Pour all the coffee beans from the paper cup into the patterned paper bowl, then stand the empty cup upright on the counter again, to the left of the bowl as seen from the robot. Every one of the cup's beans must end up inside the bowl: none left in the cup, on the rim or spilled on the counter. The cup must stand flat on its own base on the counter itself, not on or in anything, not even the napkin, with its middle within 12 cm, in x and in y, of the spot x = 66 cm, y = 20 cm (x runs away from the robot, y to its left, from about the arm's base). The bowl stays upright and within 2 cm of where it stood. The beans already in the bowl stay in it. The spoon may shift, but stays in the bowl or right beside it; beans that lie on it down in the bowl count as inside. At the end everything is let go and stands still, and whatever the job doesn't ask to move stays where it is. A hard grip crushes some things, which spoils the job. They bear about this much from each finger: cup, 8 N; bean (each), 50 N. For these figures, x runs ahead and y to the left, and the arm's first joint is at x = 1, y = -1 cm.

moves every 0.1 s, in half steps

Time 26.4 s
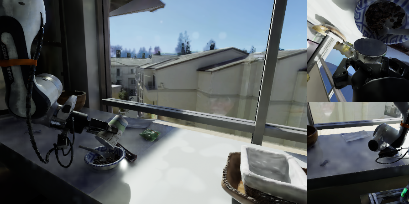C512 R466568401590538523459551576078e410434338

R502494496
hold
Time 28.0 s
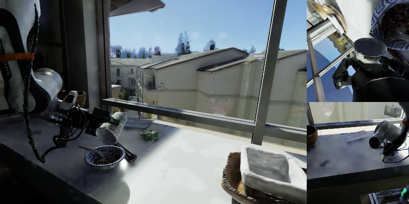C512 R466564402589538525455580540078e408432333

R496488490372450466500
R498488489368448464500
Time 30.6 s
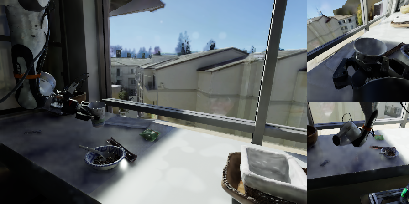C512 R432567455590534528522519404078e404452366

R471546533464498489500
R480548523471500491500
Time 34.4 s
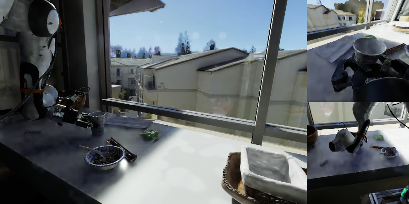C512 R430580460591534523525500403088e402465376

R458490476
R434476470
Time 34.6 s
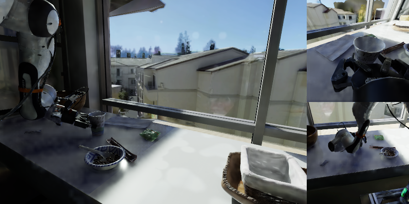C512 R427581459591535523525500403088e402465376

R423458466
R424446468
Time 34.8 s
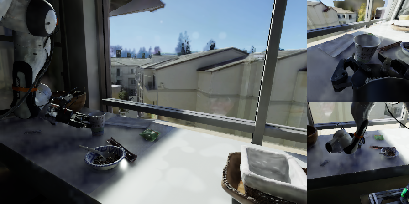C512 R421579457590536523525499403088e400464375

R420420469
R416398470
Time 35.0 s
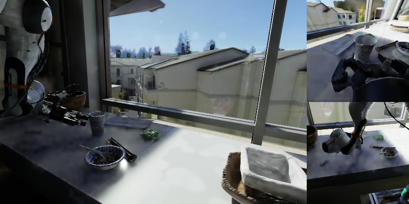C512 R414575456590536523525500403088e397462374

R442414476
R469438482
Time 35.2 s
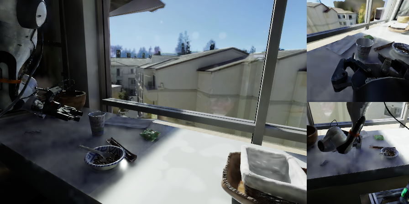C512 R408569455590536523525500403088e395459371

R495466486
R509486486
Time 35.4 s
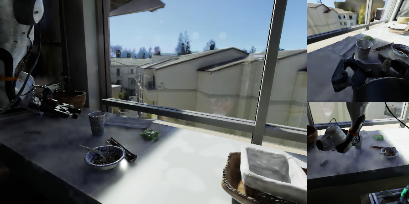C512 R407567454590536524525500403088e395457370

R511494488
R508496493
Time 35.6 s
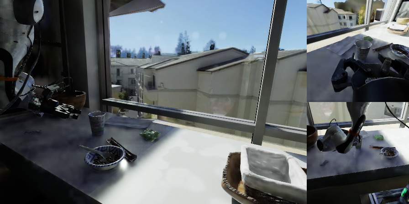C512 R408567453591535523525499403088e395457370

R505494496
R500492500
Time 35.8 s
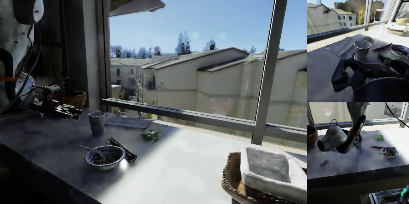C512 R409567453591535523525499403088e395457370

R498492501
R496494501
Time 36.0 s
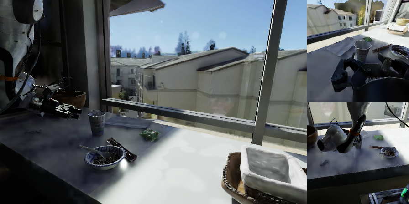C512 R409566453591534523525499403088e395456370

R496498501
hold
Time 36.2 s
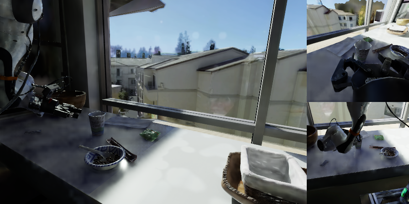C512 R409566453591534524525499403088e394456369

hold
hold
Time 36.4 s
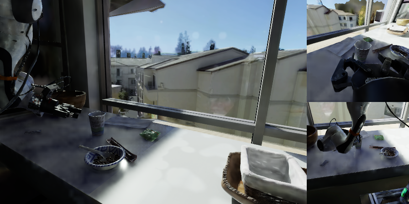C512 R409566453591534524525499403088e394456369

hold
hold
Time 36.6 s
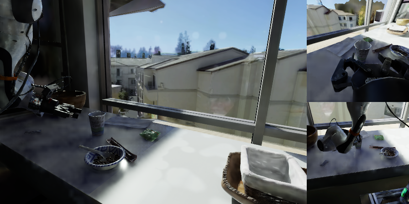C512 R409566453591534523525500403088e394456369

hold
hold
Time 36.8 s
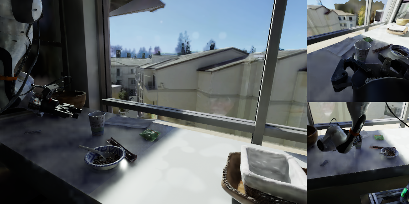C512 R409566453591534523525500403088e394456369

hold
hold
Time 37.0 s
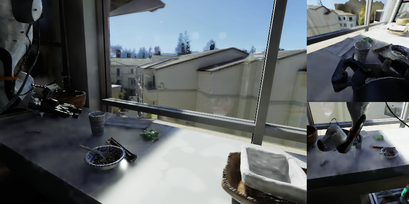C512 R409566453591534523525500403088e394456369

hold
hold
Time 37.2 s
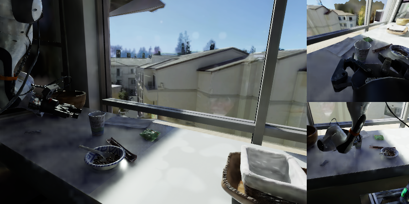C512 R409566453591534523525500403088e394456369

hold
hold
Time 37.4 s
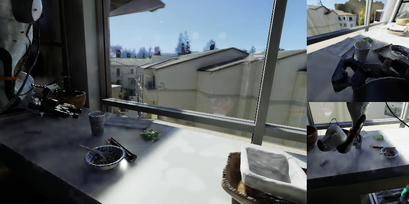C512 R409566453591534523525500403088e394456369

hold
hold
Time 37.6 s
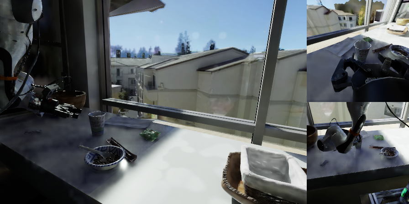C512 R409566453591534523525500403088e394456369

hold
hold
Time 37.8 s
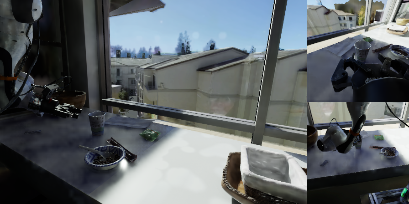C512 R409566453591534523525500403088e394456369

done
